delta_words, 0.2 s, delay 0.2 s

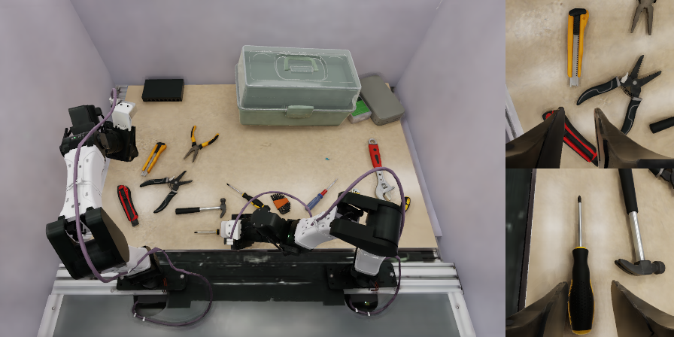R -68 930 297, -87 46 18, 1 -36 93, 40. L -366 787 495, 16 77 62, 97 0 -25, 30. Camera 972, 0 88 48, 100 0 0

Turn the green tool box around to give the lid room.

R right 31 up 52 away 6 tipnear 3 cw 4 tipleft 2 open 1 L right 0 tipaway 0 close 1
